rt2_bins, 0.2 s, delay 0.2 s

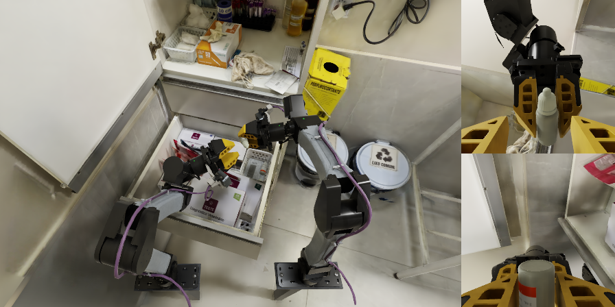R 362 -23 -34, 4 97 -24, -8 -24 -97, 22. L 307 8 -29, 33 -92 21, -5 -24 -97, 42. Camera -128 9 590, 56 1 -83, -1 -100 -2

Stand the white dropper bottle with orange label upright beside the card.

0 128 128 128 128 128 128 255 128 128 128 128 128 128 141
